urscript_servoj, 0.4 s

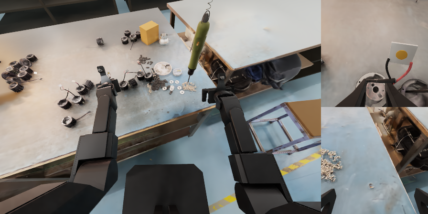R joints -6 8 1 -87 0 1 35, 609 -259 65, 84 -6 -54, 2 -99 14, 99. L joints 17 -2 5 73 1 12 -31, 672 294 62, 82 25 -51, 29 -96 0, 23. Torso joints 40. Base. Camera 220 21 572, 50 0 -87, -2 -100 -1
servoj([-0.1035, 0.1453, 0.0155, -1.5187, -0.0050, 0.0197, 0.6192]) # right
rq_move(2) # right
servoj([0.2964, -0.0364, 0.0811, 1.2724, 0.0156, 0.2061, -0.5397]) # left
rq_move(195) # left
set_torso([0.040])
set_base([0.000, 0.000, 0.0000])

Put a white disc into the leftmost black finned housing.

servoj([0.2964, -0.0364, 0.0825, 1.2570, 0.0156, 0.2056, -0.5396]) # left
rq_move(209) # left
set_base([0.000, 0.000, 0.0005])
